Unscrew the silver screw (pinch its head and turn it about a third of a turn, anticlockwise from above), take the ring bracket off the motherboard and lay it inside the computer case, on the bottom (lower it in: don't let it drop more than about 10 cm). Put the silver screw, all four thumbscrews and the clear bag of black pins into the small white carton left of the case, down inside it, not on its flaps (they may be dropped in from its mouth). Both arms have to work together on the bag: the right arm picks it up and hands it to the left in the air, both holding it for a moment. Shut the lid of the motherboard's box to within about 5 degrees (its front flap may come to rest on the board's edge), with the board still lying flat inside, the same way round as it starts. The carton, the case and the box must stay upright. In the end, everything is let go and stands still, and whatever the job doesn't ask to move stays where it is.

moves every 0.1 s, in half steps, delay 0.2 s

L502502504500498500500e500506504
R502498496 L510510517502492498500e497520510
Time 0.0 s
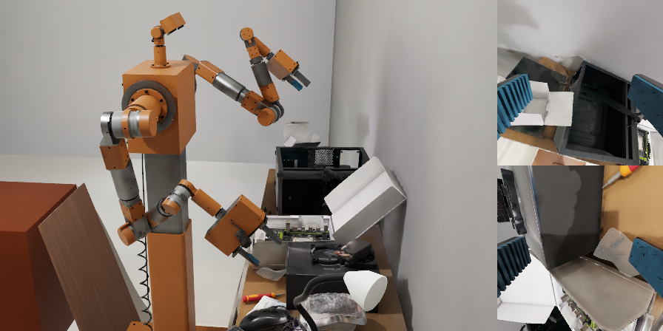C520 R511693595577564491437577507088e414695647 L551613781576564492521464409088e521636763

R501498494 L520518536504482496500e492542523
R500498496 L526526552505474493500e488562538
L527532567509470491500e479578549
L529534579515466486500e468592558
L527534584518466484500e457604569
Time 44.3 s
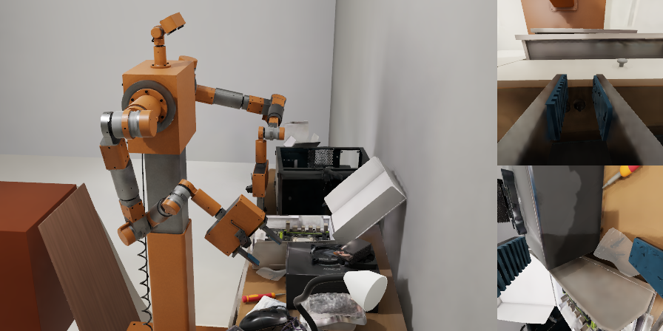C520 R510693595577564491437577507088e414695647 L508717721500600500512500599022e526633796

L516500500
L514500500
L510500499
L504500500500498500479
L502502502500498500479
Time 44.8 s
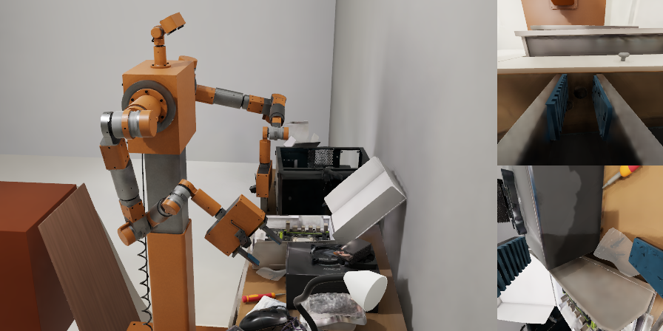C520 R510693595577564491437577507088e414695647 L511717721500600500512500599022e526633796

L500502502500500500488
L500500500500500500491
L500500500502500500491
L500500500502500500491
L500492500
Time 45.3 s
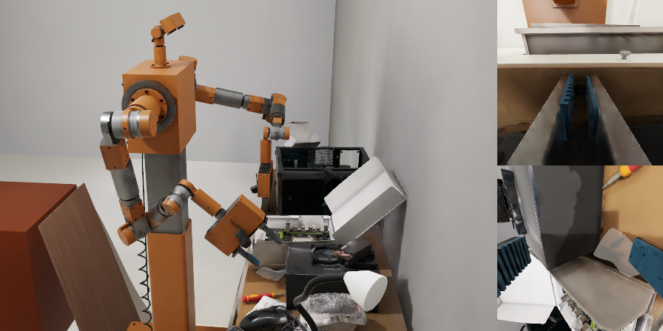C520 R510693595577564491437577507088e414695647 L512717720500600500511500599010e526632796

L498484500
L498478500
L498478500
L498478500
L498478498
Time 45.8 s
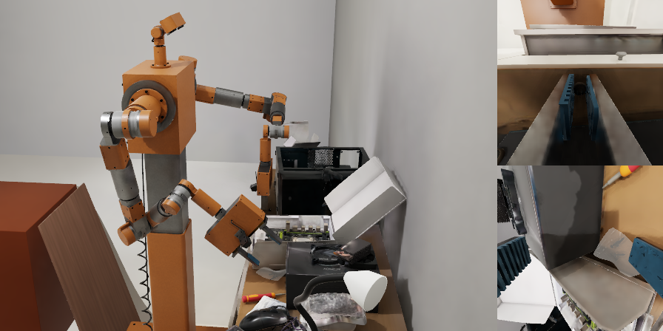C520 R510693595577564491437577507088e414695647 L511714721500600501511499599010e526631796

L500488498
L502496500
hold
hold
L501470506500496500491e505482508
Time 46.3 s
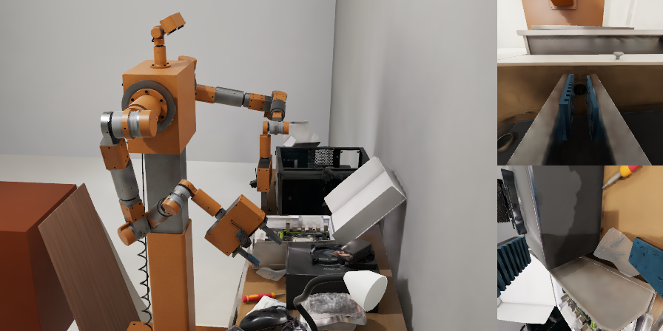C520 R510693595577564491437577507088e414695647 L511712721500600501511499599010e527626798

L499400524500486502491e513438527
L491322551500476504491e517388548
L478276577502474500491e511354563
L464278594506480495491e499348564
L458318593507486493491e488370556
L471388566505492491491e488418536
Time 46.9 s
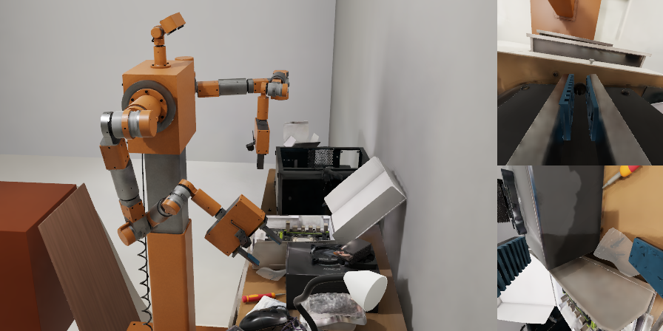C520 R510693595577564491437577507088e414695647 L505668737497600504493496600010e529606807

L491456527502498496491e494466515
L498492504
hold
hold
hold
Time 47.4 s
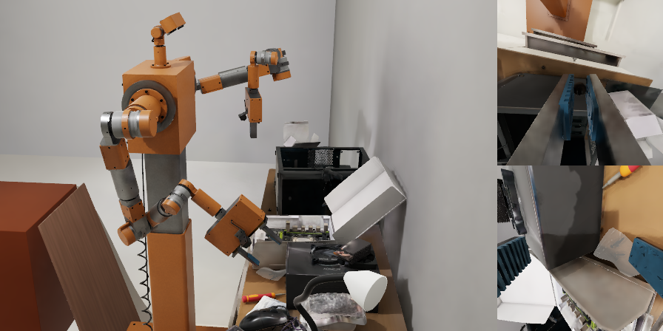C520 R510693595577564491437577507088e414695647 L501654746500600506489494599010e527591815

L506498501e498498502
L523500506e496502517
L546504513496498500491e492510537
L567508523494496501491e486516558
L582510537494496501491e481518570
L594514552494496501491e474520579
L602518571494494501491e467524586
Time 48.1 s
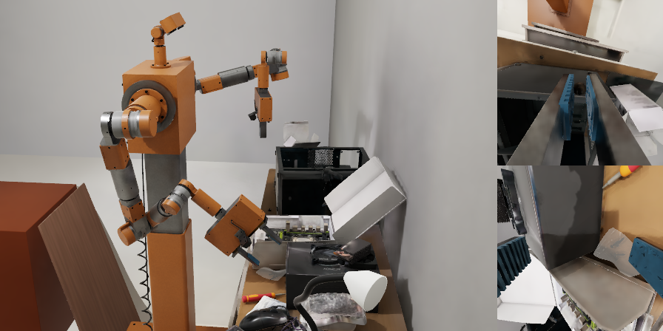C520 R510693595577564491437577507088e414695647 L515655750500600502489498599010e524594825

L602522590496492500491e461524589
L598526604498492500491e457524585
L589530615e454524579
L575532619500494500491e452522574
L559530616502494500491e455518563
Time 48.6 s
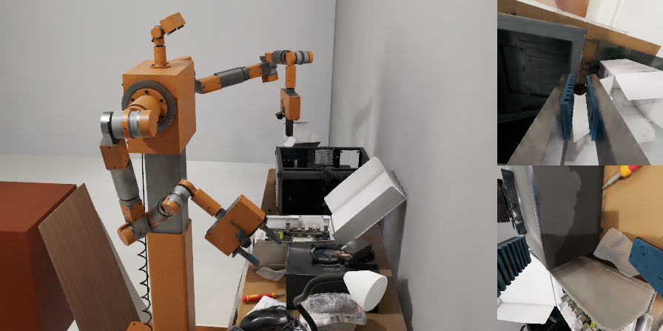C520 R510693595577564491437577507088e414695647 L541660774500600499485501599010e515599846

L543526604e459514553
L529520579e468512538
L515512549502498500491e482508522
L504504518e493502507
hold
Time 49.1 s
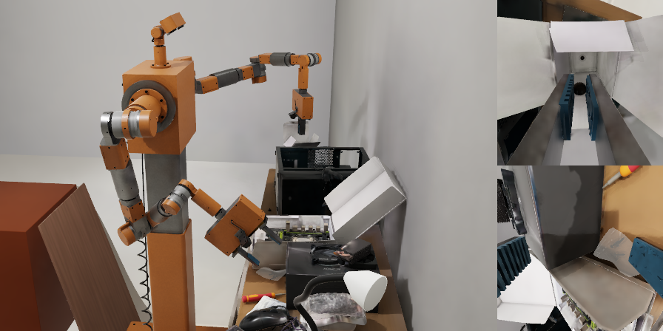C520 R510693595577564491437577507088e414695647 L552666798500600500481500598010e506603858

hold
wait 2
L500512500
L500522500
L498528500
L500528500
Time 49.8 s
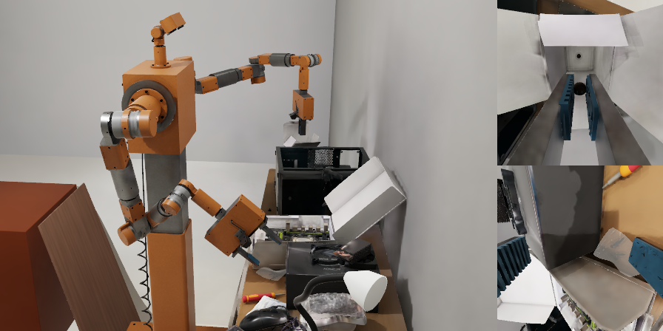C520 R510693595577564491437577507088e414695647 L552668798500600500482500598010e505604859

L500528500
L500528500
L498528500
L498526500
L498516500
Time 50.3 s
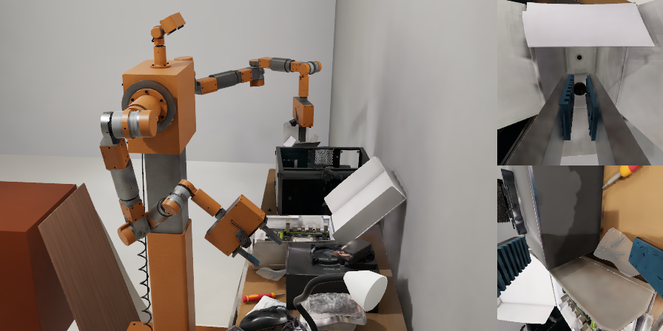C520 R510693595577564491437577507088e414695647 L552676797501600500482500598010e505607859

L500504500500498500514
L500500500500500500514
L500500500500500500509
hold
hold
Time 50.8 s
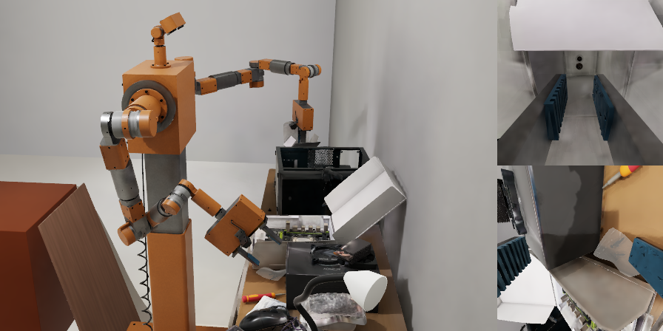C520 R510693595577564491437577507088e414695647 L552678797500600501482500598023e505608859

hold
L500490500
L500478500
L500474500
L502472500
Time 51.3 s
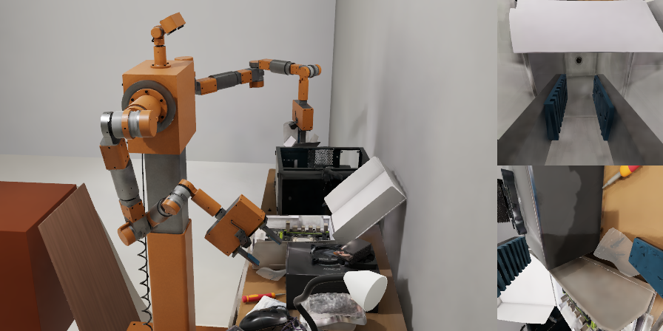C520 R510693595577564491437577507088e414695647 L551676797500600501482499598023e505608859

L502472500
L500472498
L500472498
L502472500
L502484500
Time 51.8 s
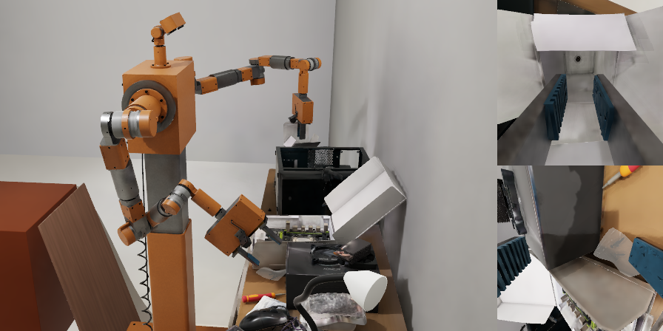C520 R510693595577564491437577507088e414695647 L551669798500600501482499598023e505605859

L502496500
hold
hold
L495498490e504500496
L482494462500504498500e512498485
L462488430502508496500e525494471
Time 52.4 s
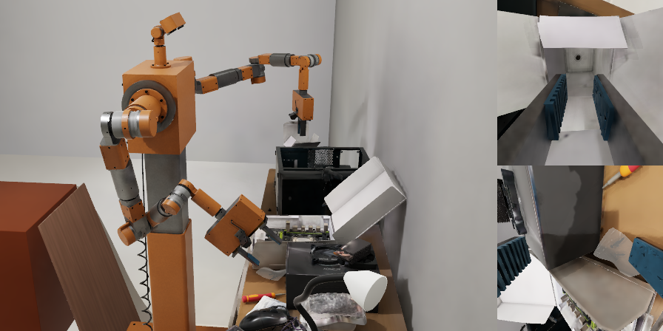C520 R510693595577564491437577507088e414695647 L551667797500600501481499598023e507603857

L442482406503510494500e537490454
L424480392503512492500e542488443
L408482391503512490500e545488433
L397484401503514488500e545488429
L392488417500516486500e542486425
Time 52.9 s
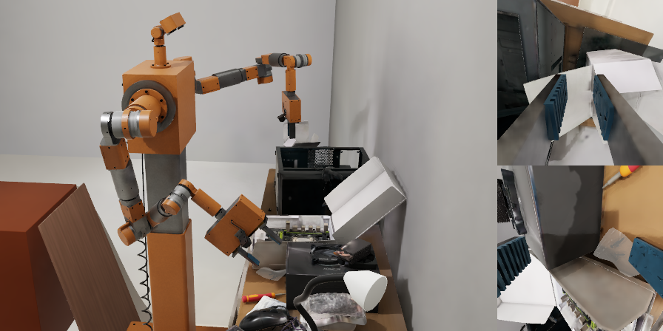C520 R510693595577564491437577507088e414695647 L534663773506600503488498599023e515601846

L397492437500514486500e536488428
L407496456499512488500e531488430
L422498470499512490500e524490441
L442498482499510492500e517492454
L467500490497506494500e509496471
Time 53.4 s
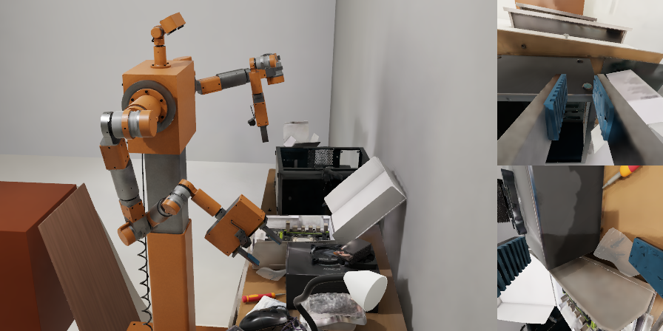C520 R510693595577564491437577507088e414695647 L509661758518598502499498600023e523598830

L488500497e503498490
hold
hold
hold
hold
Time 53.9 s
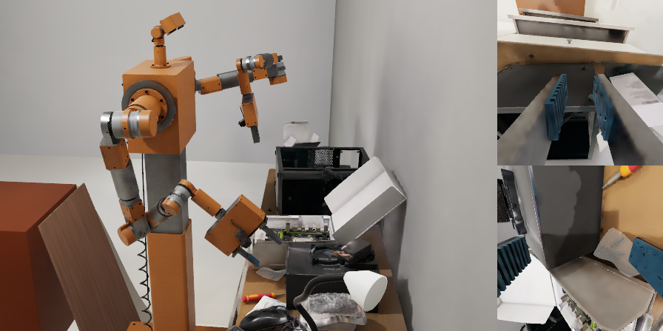C520 R510693595577564491437577507088e414695647 L504661757521598500502499600023e526601822

L508516479500498502500e506510481
L526564427498496504500e520544442
L539626377499496508500e525584397
L537678355501498506500e518614369
L523700361502502500500e503624363
L506682387504506496500e489610378
L494620430504506498500e485572419
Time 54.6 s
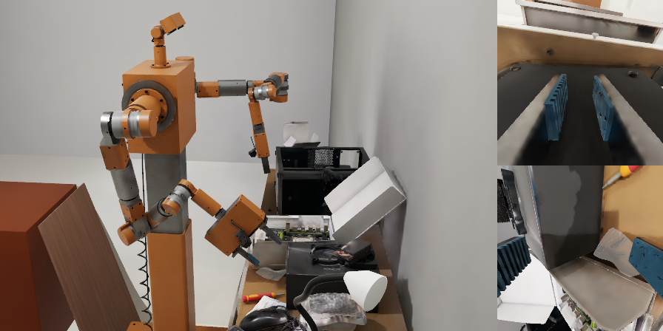C520 R510693595577564491437577507088e414695647 L515695727520598499499501600023e529615803

L491548473e492530467
L496508496
hold
hold
hold
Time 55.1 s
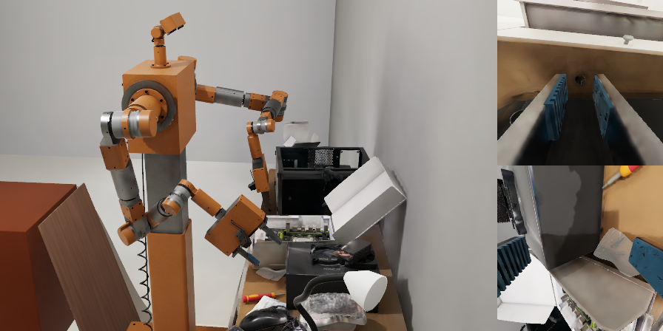C520 R510693595577564491437577507088e414695647 L514710718521598500502500600023e527628789

L504510500
L506520499
L504516500
L504514502
L506516501
L504516502
L502514500
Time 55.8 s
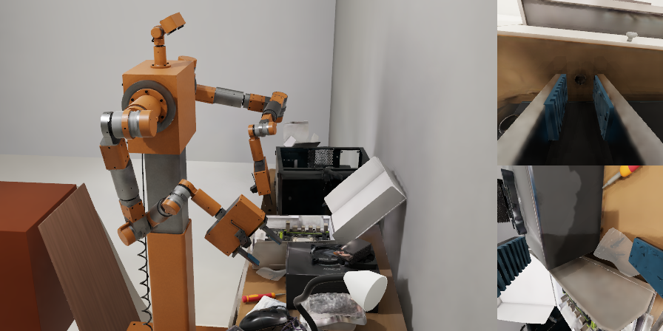C520 R510693595577564491437577507088e414695647 L516714717521598500502500600023e527630790

L502514500
L502514500
L502508500
L500502500500500500477
L500502500500500500477
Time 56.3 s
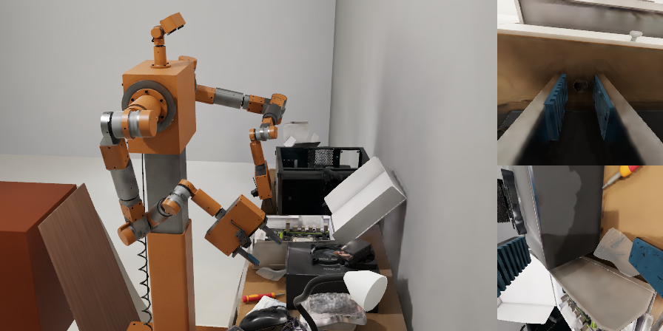C520 R510693595577564491437577507088e414695647 L516717717521598500502500600023e526631790

L500502502502500500486
L500502502500500500491
L500500500500500500491
L500500502500500500491
L496490500
L494478501
L496472498
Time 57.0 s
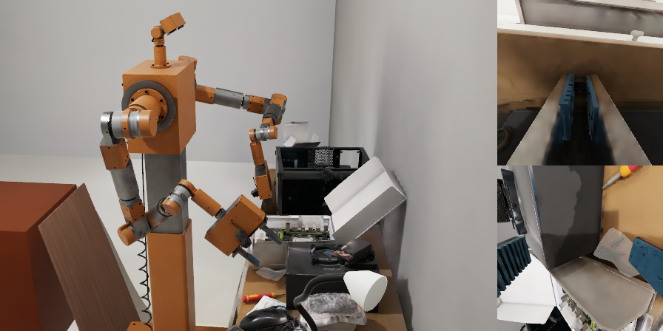C520 R510693595577564491437577507088e414695647 L516717718521598500502500600010e526631790

L496472498
L498484500
L500494500
hold
hold
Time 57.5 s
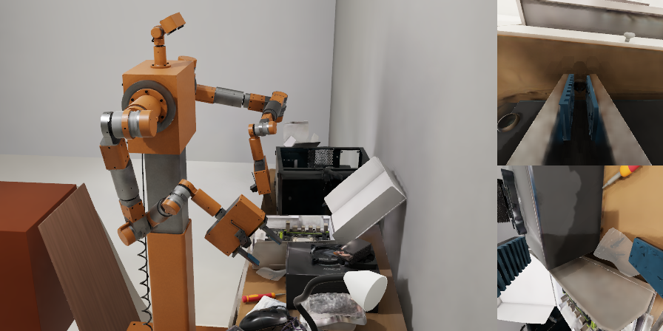C520 R510693595577564491437577507088e414695647 L515712718521598500502499600010e527628791

L501482506e503490506
L497436528498496504491e509462531
L490378555497494506491e515430561
L485336582496494504491e513404585
L473322604e503392598
L464328617498502496491e491392602
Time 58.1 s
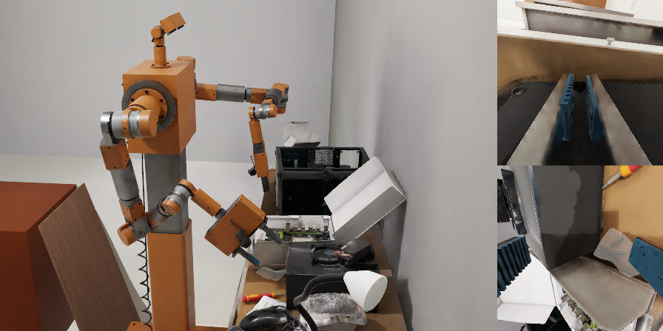C520 R510693595577564491437577507088e414695647 L512689729516599500499500600010e528616801

L462352615499506492491e482402596
L468392598501504492491e478424575
L481438562501502494491e485454546
L495476525e494482517
L500494504
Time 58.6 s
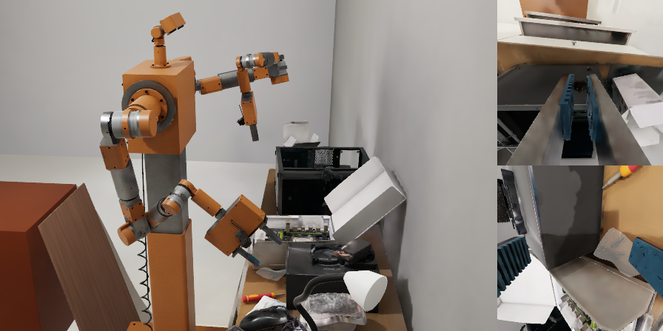C520 R510693595577564491437577507088e414695647 L503656755520598500501500600010e526596821

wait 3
L504500500e500500502
L516500502500498502491e496502515
L535502506501496506491e491506529
L556504512501494508491e485510544
L573506522501492510491e480514554
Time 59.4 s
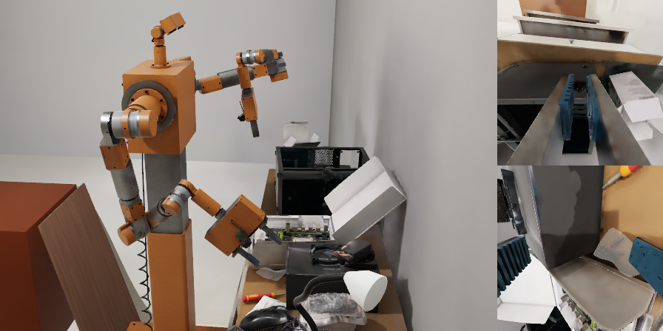C520 R510693595577564491437577507088e414695647 L506656756519598500501500600010e524595827

L584508535499490512491e475516563
L594512552499488512491e467518570
L598518570499486512491e463518570
L597524582499486510491e461518569
L591528595499488510491e459516565
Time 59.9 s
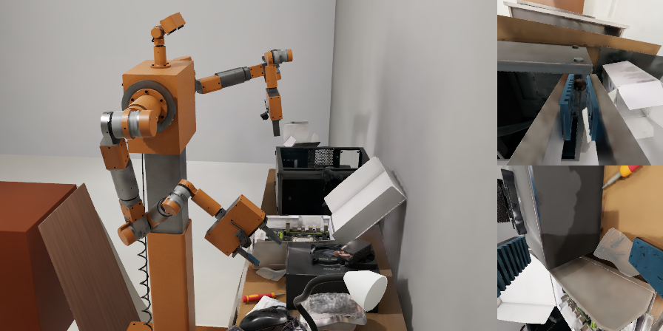C520 R510693595577564491437577507088e414695647 L529658767508600501493499600010e517599842

L581528602499488508491e458516561
L567528603499488506491e459514553
L550524593499490506491e467512544
L534520573500492504491e475508531
L519512544e486504518
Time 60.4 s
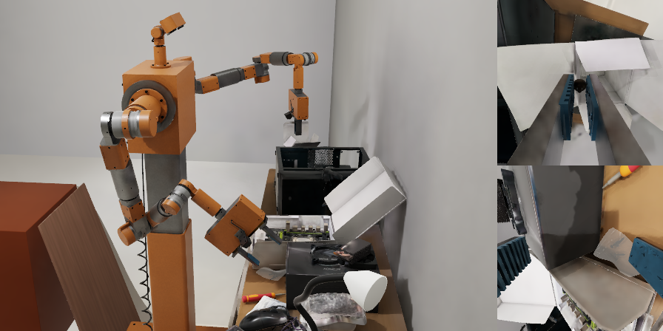C520 R510693595577564491437577507088e414695647 L549665792501600500483500599010e508602855

L506504517e495502507
hold
hold
hold
hold
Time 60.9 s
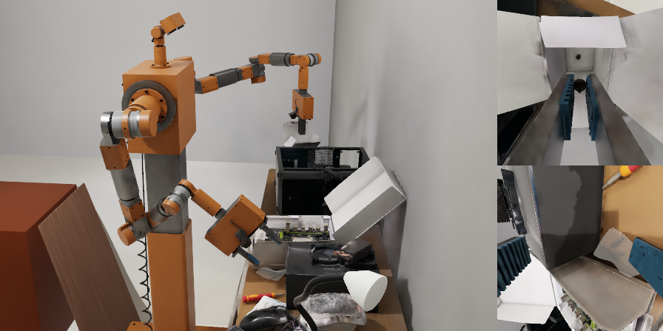C520 R510693595577564491437577507088e414695647 L551666798501600501481499598010e505604859

L500512500
L500524500
L500528502
L500526502
L500526500
L500528500
L500528502
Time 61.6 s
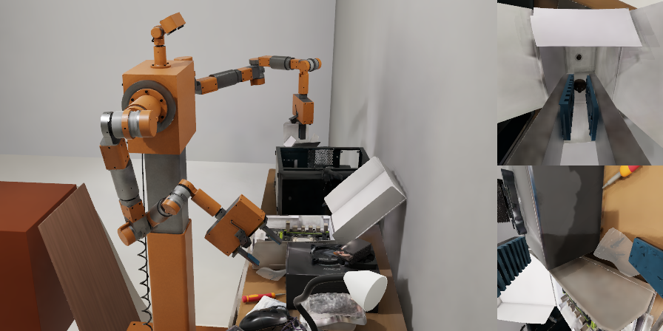C520 R510693595577564491437577507088e414695647 L552673797501600501481500598010e505606859

L498526502
L498516502
L498506500500500502525
L500500500500500500525
L500500500500500500518
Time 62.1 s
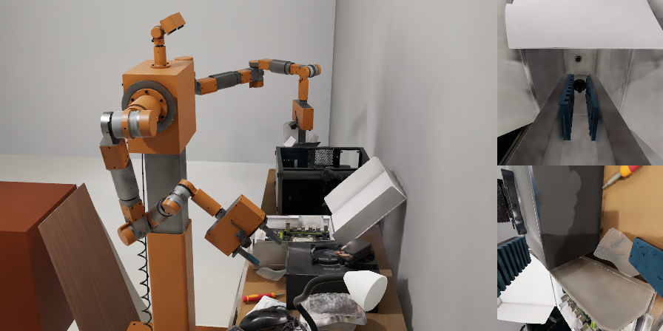C520 R510693595577564491437577507088e414695647 L552678798501600501482499598016e505608859

L500500500500500500506
hold
hold
hold
L500488500
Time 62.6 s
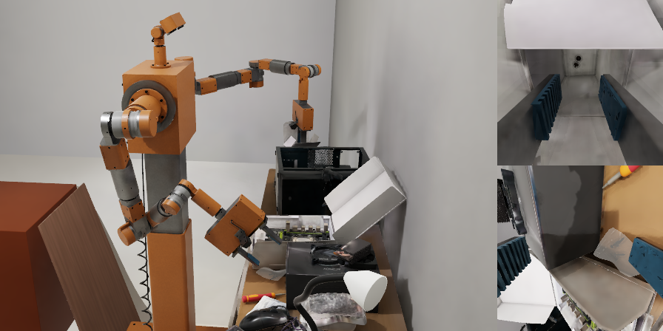C520 R510693595577564491437577507088e414695647 L552678798501600501481499598034e505608859

L500478500
L502474500
L502472500
L502472500
L502472500
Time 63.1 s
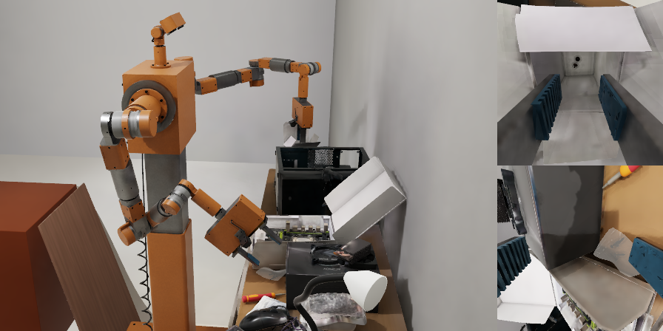C520 R510693595577564491437577507088e414695647 L551674798500600501481499598034e505606859

L500472500
L500472500
L502484498
L502496498
hold
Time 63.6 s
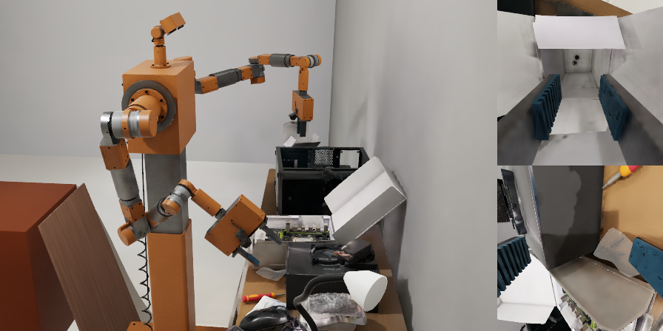C520 R510693595577564491437577507088e414695647 L551667798500600501481499598034e505604859

hold
R502500496e497502492
R504496481498498496500e487510469
R506490461495496490500e471518437
R506486445493494489500e458522406
R503482435493492487500e447518379
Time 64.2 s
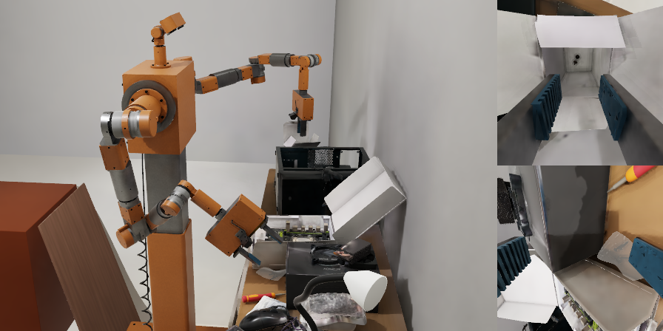C520 R512691591579560491440580505088e411697638 L551667798500600501481499598034e505603859

R500474430495490487500e437510360
R496466430497488486500e433496346
R497456432498488486500e430480339
R493452436501486490500e434464338
R492446445503486492500e441450343
